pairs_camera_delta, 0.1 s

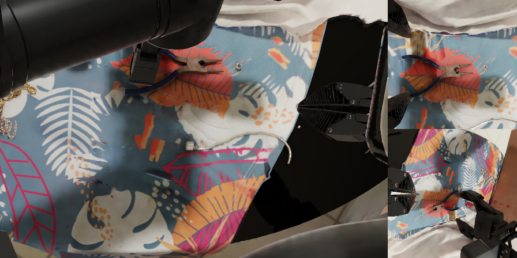R 126 -22 880, -77 -9 63, 24 -96 16, 0. L -68 -99 970, -22 40 89, -3 91 -42, 91. Camera 852, 21 -40 -89

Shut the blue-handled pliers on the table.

R: position x=+0 y=+0 z=+0 rotation rx=+0.0 ry=+0.0 rz=+0.1 | L: position x=+3 y=+17 z=+1 rotation rx=+1.3 ry=-2.0 rz=-5.7 grip=+1
